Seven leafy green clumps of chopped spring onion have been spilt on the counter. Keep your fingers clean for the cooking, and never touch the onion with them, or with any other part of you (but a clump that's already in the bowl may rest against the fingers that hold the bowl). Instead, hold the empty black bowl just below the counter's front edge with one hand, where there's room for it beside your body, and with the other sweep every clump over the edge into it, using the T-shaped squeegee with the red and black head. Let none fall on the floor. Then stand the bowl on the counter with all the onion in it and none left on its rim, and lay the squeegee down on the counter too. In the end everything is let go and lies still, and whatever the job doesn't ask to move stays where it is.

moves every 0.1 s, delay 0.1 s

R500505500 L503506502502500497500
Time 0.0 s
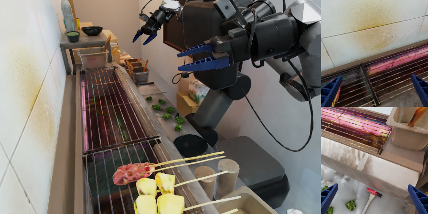C528 R465562568442559444431501573102e571525607 L510535370404529506506499600102e616556397

R501510499500501499500 L506512504504500494500
R501514498500502498494 L508517506506500491494
R502515498500502497494 L509519507507501490494
R503523498500502496489 L514529511510501485489e517475500
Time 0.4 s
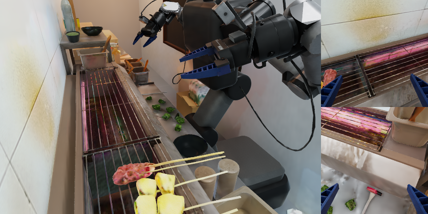C528 R465567568442561446433502574097e572525606 L513541372408539509506491599097e619552397

R503530497501503496492 L519539513514500480492e520467500
R506540495501504495485 L524549515515499475487
R507545494500505494489 L525552517516499474491
R509549494500506495483 L527554519515498474486
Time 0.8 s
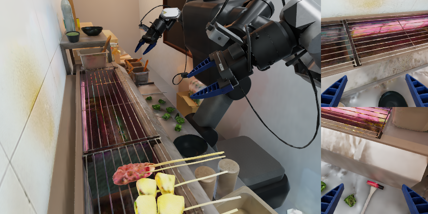C528 R466582568442565451438504578080e572526606 L521559378425563519499470595082e624541396

R510551494501506496488 L528557519514497474490e509462498
R513552492500507496483 L529558520513496476485e509462499
R515551492500508497488 L531561522512494476489
R519549491500509499482 L531560522510492479484
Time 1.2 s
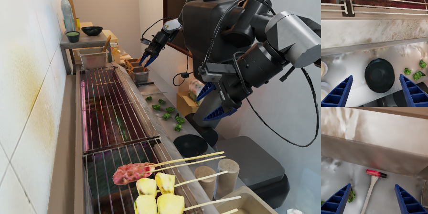C528 R470603567440569459447504585059e575530603 L533582386448581528479456587064e627530395

R522546490500510501488 L530558522509491481490
R519547491499511502483 L527559522508489484485e502491501
R514548492498511503488 L524560523507488486490e501495500
R509545495498511503492 L519560524507486488489
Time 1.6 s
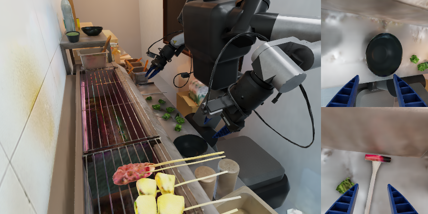C528 R478622565432567469460501591037e583541594 L543606393463588530455455577046e627528395

R506541496499510503500 L511559524507486491494
R502532497500508503500 L502550521506488494500
R501526497499507502500 L497541517504490495500
R499518498499505502500 L494528511503493497500
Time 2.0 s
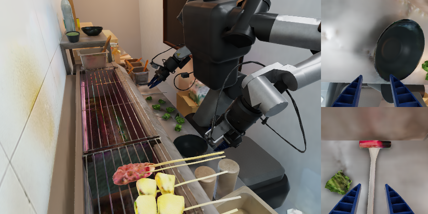C528 R479636564427564478471500596035e587552583 L545627401466589529436455563040e625532394

R500514499500503502500 L494519508502496499500
R500507500 L495509503
R500503499 L498502502
hold
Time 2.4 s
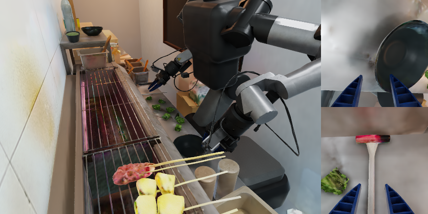C528 R479639564425563480473500596035e587555580 L544631403466589530434455560040e623535393

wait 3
R500502500
R500503500
R500503499
R499503499
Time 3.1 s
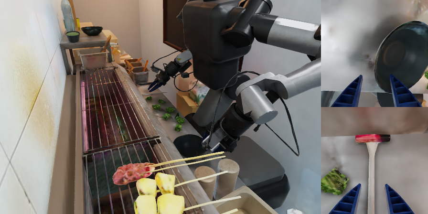C528 R479640564425563480473500596035e586555581 L544631403466589530434455560040e623536393

R500503499
R500503499499499499494
R500503499499499499494e496499507
R499503499
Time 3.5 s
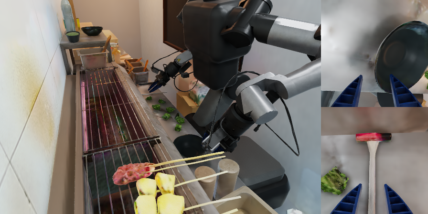C528 R479641564426563479473500596030e586555581 L544631403466589530434455560040e623536393

R500504499
R500503500
R500503500
R500503499
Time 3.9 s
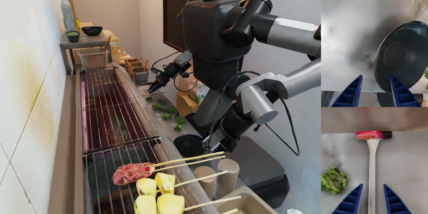C528 R479642564426563479473500596030e585556582 L544631403466589530434455560040e623536393

R500503499
R500503499
R499503499
R500503499500500500494
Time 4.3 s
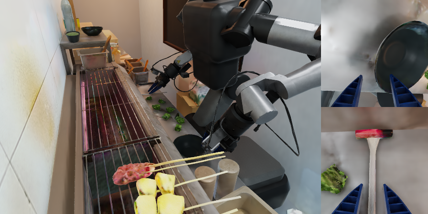C528 R479644563426563479473501596030e584556583 L544631403466589530434455560040e623536393

R500503500500500500494
R500504500e496499506
R500504499
R500503499
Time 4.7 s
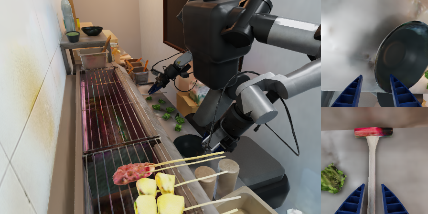C528 R479645563426563479473500596024e583556583 L544631403466589530434455560040e623536393

R500503499
R500503500
R500503499
R500503500
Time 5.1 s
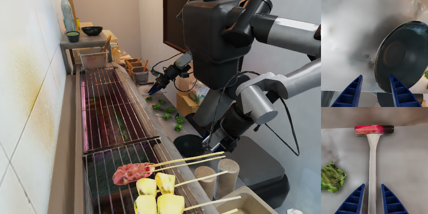C528 R479646563426564479473500596024e582557584 L544631403466589530434455560040e623536393

R500503500
R500500500
R500500500
hold
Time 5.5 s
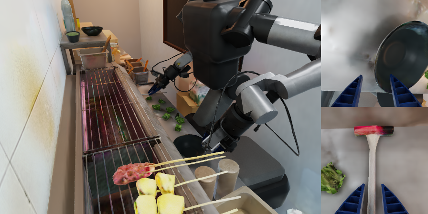C528 R478646563426563479473500596024e582557584 L544631403466589530434455560040e623536393

hold
hold
R501500499 L496508502
R501500498500500501500 L492515503501500500500
R501500498500500501492 L491517504501500500491
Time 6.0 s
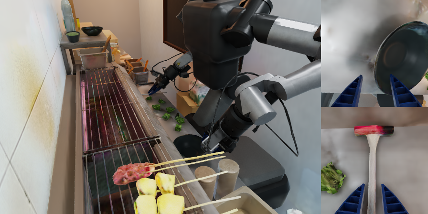C528 R478646563425563479473500596024e582557584 L543634404466589530434455559040e621538392

R501500499500500500492 L491516503500500500491
R501500501500500500491 L494512504500500500485
R500500501500500500495 L496509503500500500489
R501500501500500500485 L498505501500500500472
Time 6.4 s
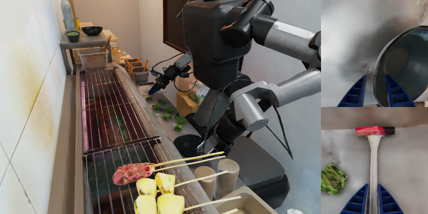C528 R478646563425563478473500596012e582557584 L540639406466589531433454559023e619542392

R501500500500500500487 L499502499500500500477
R501500500500500500491 L499500499500500500489
R500500500500500500491
R500500500500500500491
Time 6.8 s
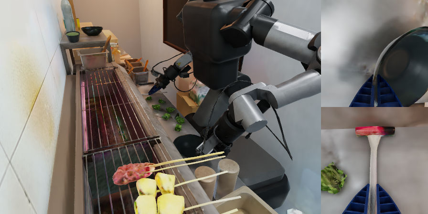C528 R479646563425563478473500596010e582556584 L540639406466589531433454559004e620543392

hold
R501494501501498497491 L508493503
R502488502502497494491 L515486507499499500497
R501478505504494490491 L529486517500497500497
R500470506506491487491 L539489523500496500497
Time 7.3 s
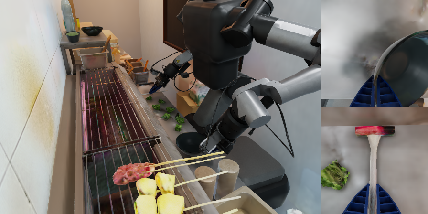C528 R481643563434571476467502595010e582555586 L545635408465589529433454558003e625538396

R497461505508485486491 L549494529501495499497
R498457502510481484491 L551496530500494499497
R496460495510476487491 L556500533500493499497
R495466490509473491491 L557501535500493499497
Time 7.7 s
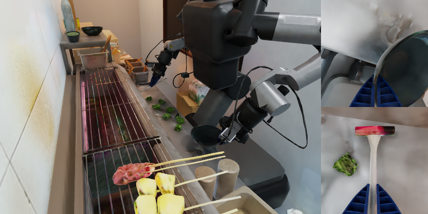C528 R482628563459587471445502584010e572548598 L565634420462589526429454554003e637527411

R497477485506471496491 L558509538501490498497
R498485480503469500491 L556515539501488499497e515483555
R500494475499470502491 L540533533502485499497e510511550
R500499471497471502491 L523548526502483499497
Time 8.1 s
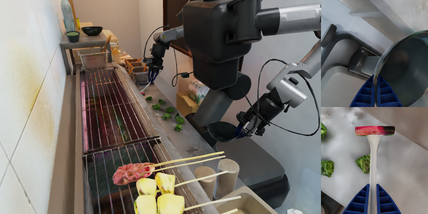C528 R483622555476589461415500552010e556542609 L586641434460589521421455541003e644524430

R500504464494472503491 L503550520500490501497
R500507459492472504491 L496546519500495500497
R502511453490473502491 L483535510
R502512449490473501491 L475526503
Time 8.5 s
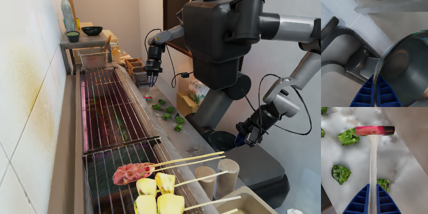C528 R484625539492583445401500514010e542545609 L586660441459590517417456533003e644538441

R505508447494472500491 L471514496
R508503445498471500491 L472506493
R512496444503470502491 L476501491
R515492444505471503491 L478499492
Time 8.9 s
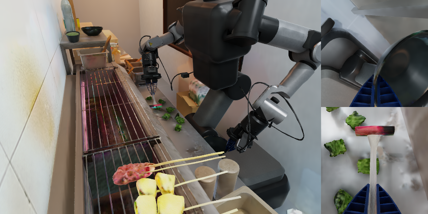C528 R488628519516582445403501474010e521555601 L576664439459590517417455533003e641547444

R512487442507470505491 L488499495
R507486443508471507491 L494498498
R500484443508471509491e432501433
R497485444509472510491e436491425
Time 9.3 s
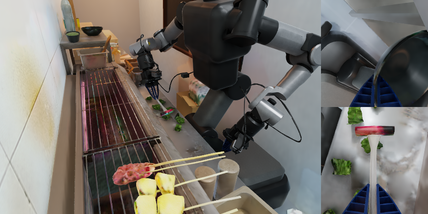C528 R493624497529589465422501438010e498560580 L573663438458589517417455533003e640550444

R494486449509474511491
R495486450508475511491
R495489463506481510491e468468442
R495492473504486509491
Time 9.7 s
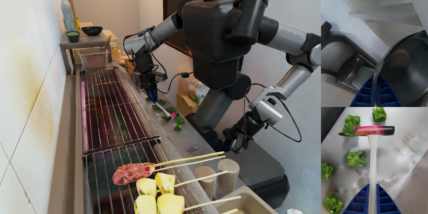C528 R491619479525596484447500415010e480554555 L573663438458589517417455533003e640550444

R497495482503490506491
R499495484502492504491e491481475
R498497492501496503491e493485487
R496498497
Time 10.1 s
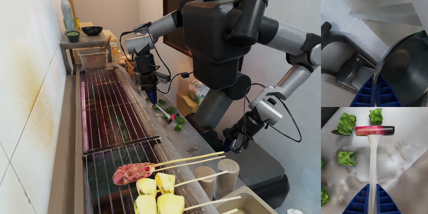C528 R491617473520597490456500410010e475547545 L573663438458589517417455533003e640550444

hold
hold
hold
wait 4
R503507498502500503491
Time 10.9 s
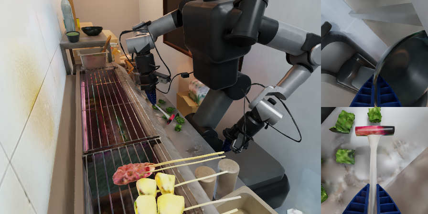C528 R490617473520598490456499410010e475546543 L573663438458589517417455533003e640550444

R506514496503499505491
R508517497503498504491
R505517498502499503491e497490489
R507512496e495485489
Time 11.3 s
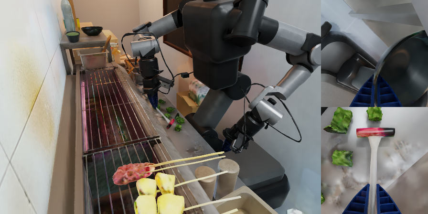C528 R493623471515599493457500410010e476547539 L573663438458589517417455533003e640550444

R508507497501498502491
R516506493499499498491
R523506491498499495491
R531506489498500494491e500495487
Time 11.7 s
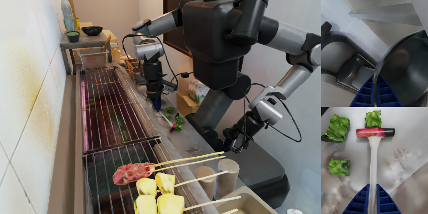C528 R498626468516598492458499409010e475544535 L573663438458589517417455533003e640550444

R536505486499501495491e500492482
R533503483500497498491
R534501480500494499491
R532500482500496500491
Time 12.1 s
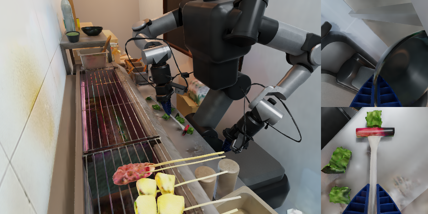C528 R512627461521597491460500408010e477543527 L573663438458589517417455533003e640550444

R530500485500497500491e507492472
R530501488e507490473
R528501488
R531501488
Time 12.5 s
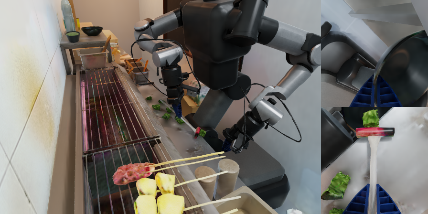C528 R525627455521597491462500408010e480542517 L573663438458589517417455533003e640550444

R531500488
R518489494e504487485
R505478498500500498491e495478495
R482479513498505498491
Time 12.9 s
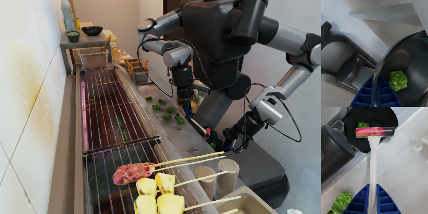C528 R533623453523597492462501407010e481540515 L573663438458589517417455533003e640550444

R467484526497511497491
R456493541499518497491
R454497547499522497491
R459500555499525498491
